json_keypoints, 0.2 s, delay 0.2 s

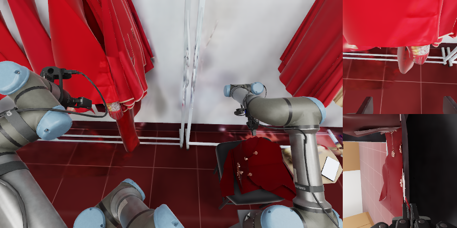R 527 -489 120, -85 -6 -52, 52 4 -85, 5. L 378 408 588, 49 1 -87, 1 -100 -1, 88. Camera -80 36 1106, 62 1 -78, -1 -100 -2
{"right": {"points": [628.8, -481.4, 183.4, 520.3, -489.3, 131.2, 533.5, -488.4, 109.7]}, "left": {"points": [318.6, 406.1, 692.8, 378.0, 354.0, 587.7, 377.3, 461.5, 589.0]}}

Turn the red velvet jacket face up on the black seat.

{"right": {"points": [651.5, -477.8, 122.5, 542.0, -486.2, 73.1, 551.6, -485.5, 55.6]}}
